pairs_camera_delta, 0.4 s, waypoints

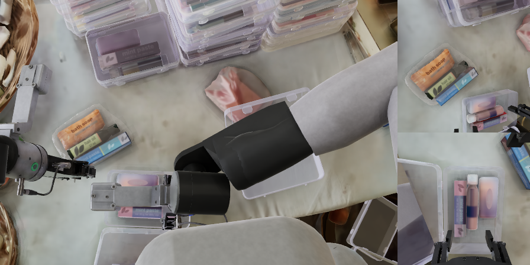R -58 127 1074, -21 17 96, 4 -98 18, 54. L -204 72 1046, 37 19 91, 93 -3 -37, 22. Camera 1142, 0 -19 -98

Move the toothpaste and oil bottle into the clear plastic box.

R: position x=-3 y=+12 z=+39 rotation rx=+0.0 ry=+0.0 rz=+0.0 grip=-1 | L: position x=+0 y=+0 z=+0 grip=+1
